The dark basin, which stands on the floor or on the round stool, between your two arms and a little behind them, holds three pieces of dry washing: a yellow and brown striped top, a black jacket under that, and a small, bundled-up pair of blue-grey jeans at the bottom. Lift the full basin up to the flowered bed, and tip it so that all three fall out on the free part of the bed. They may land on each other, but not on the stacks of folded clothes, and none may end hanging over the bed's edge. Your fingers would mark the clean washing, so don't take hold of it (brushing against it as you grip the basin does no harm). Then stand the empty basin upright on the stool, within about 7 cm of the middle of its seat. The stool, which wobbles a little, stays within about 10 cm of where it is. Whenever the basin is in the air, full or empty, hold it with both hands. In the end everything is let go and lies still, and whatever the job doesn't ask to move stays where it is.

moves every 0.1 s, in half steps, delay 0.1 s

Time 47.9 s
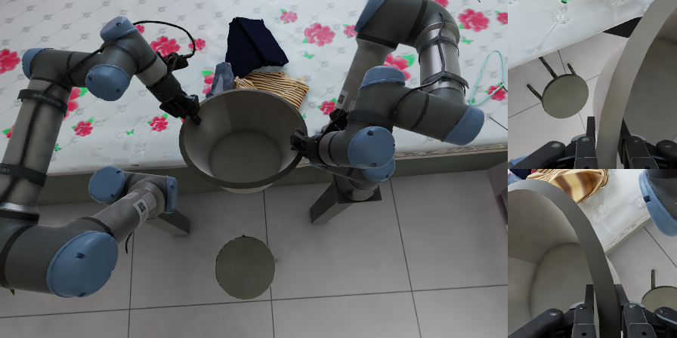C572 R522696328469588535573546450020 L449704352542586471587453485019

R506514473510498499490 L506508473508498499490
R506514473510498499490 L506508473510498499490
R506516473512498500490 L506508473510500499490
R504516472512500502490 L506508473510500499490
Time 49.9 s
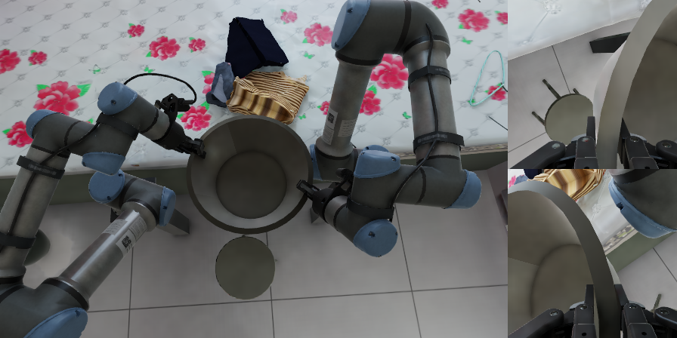C572 R527709306469578555575555465020 L453712329544590494587456477019

R505518475504498501490 L506514471506498501490
R505516475506498501490 L506512471
R505518475506498501490 L504512470506498501490
R505516475506498501490 L504514470504498499490
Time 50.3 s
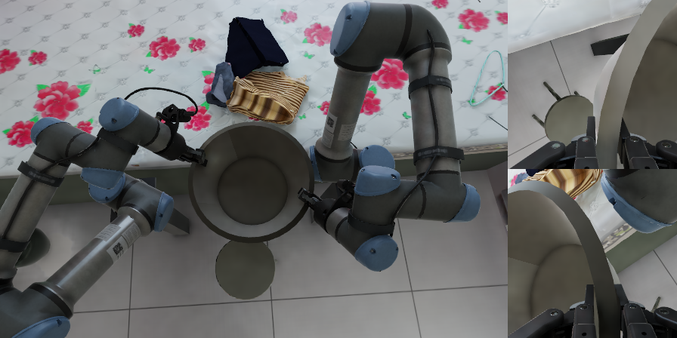C572 R528713301468575558576557468020 L454715323544590498587457476019

R502512484 L503510480
R502512486 L504510482
R504514484502500500490 L503510480504498501490
R505518476504498501490 L506514473
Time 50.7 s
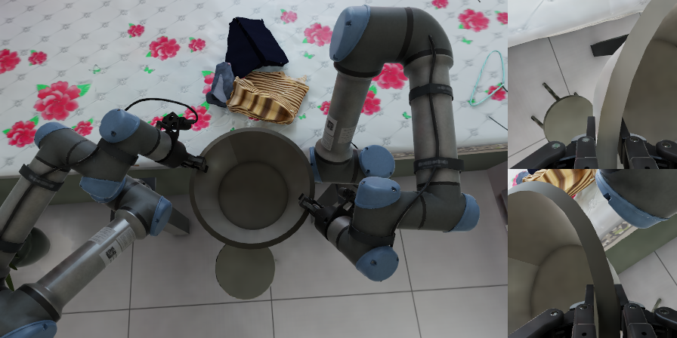C572 R529715298468575558576557469020 L454717320544590499587457476019

R505518476 L504516472
R505518476504498501490 L504516472502498498490
R505518478 L504516470
R505518478504498499490 L504516470504498499490
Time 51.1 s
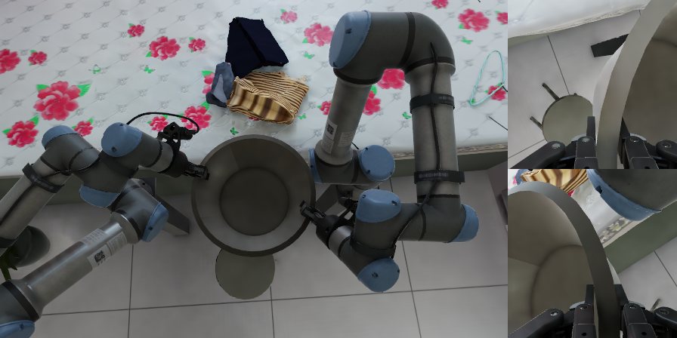C572 R530718294467573559576558471020 L455719315544590502587457476019

R505518478 L504516472
R504510484 L502510482
R504512486502498500490 L504512482502498500490
R504514484 L505514480
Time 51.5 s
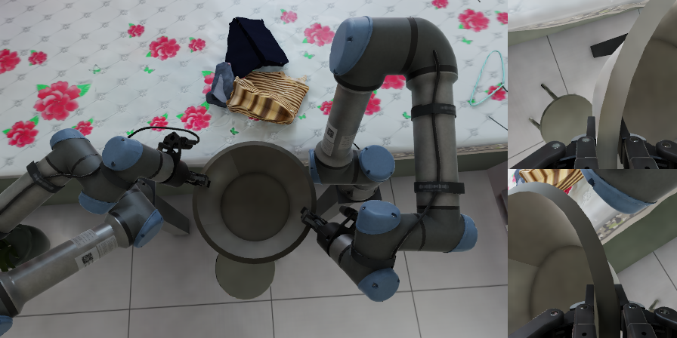C572 R530721290467573560577558472019 L456722310545589504587457476019

R505520478502496500490 L504520474
R503518480 L504518474500498500490
R505520480 L504520474
R505520480502498500490 L504520472502496500490
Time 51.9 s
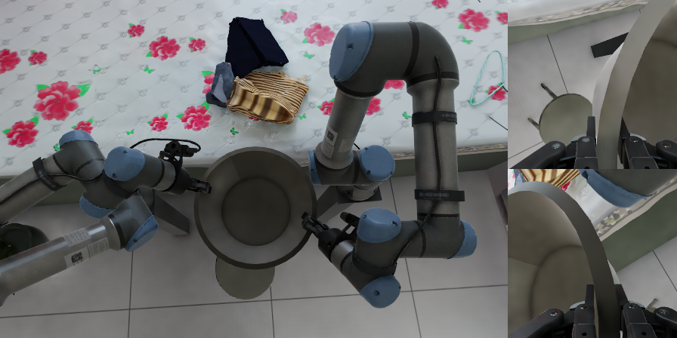C572 R531724287466572560577558474019 L456725306544590505588458477019

R505520480 L504520474
R505520480502496500490 L504518472
R502512488 L502512484
R502514488 L502514482500498500490
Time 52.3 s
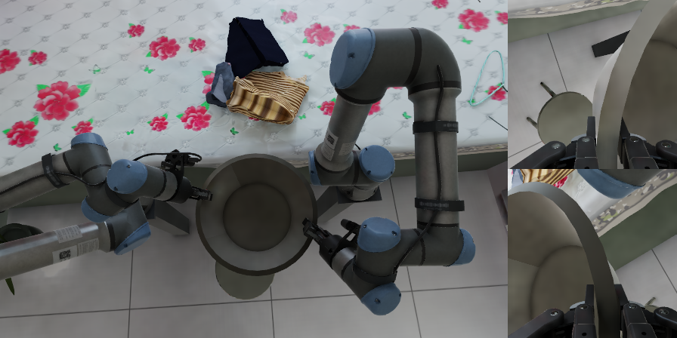C572 R532727283465572560577558476019 L457728301544590506588458478019

R502516486 L502516482
R504522482502498500490 L504522474502496500490
R504522484 L503520476
R504522484502496500490 L502522474
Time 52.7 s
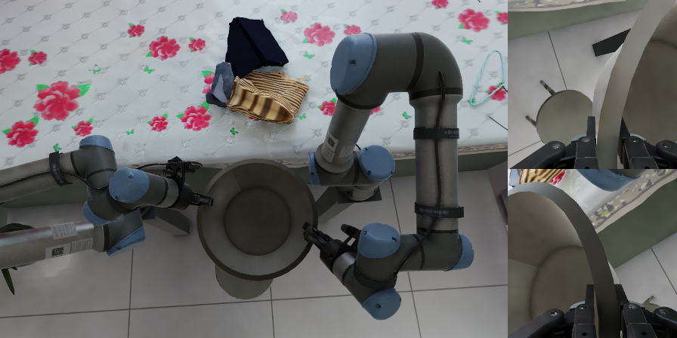C572 R533731280464571560578558477019 L457731298544590508588458479019

R502522484 L501522476500498500490
R504520482502496500490 L502522474
R504520482 L503522476500496500490
R502514488 L502514484
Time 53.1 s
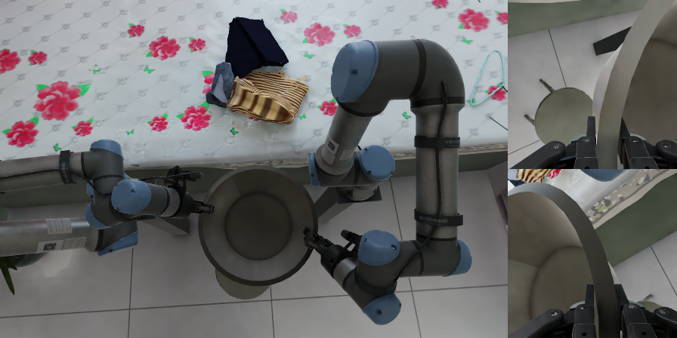C572 R534735277463571560578559479019 L458735293544589509589458480019

R501516490500498500490 L500516486
R501518490500496500490 L500518484502498500490
R502524486 L501524478502496500490
R502524486502496500490 L501524478
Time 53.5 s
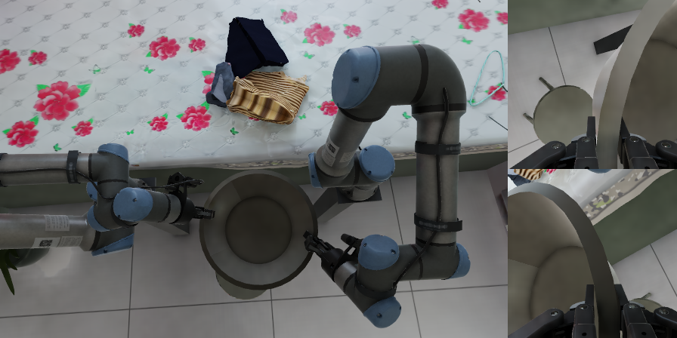C572 R534738275462571560578559480019 L458738290544589510589458481019

R502524486 L501524478500496500490
R504524486502496500490 L503524478
R502524486500496500490 L501526478500496500490
R502524488 L501524478
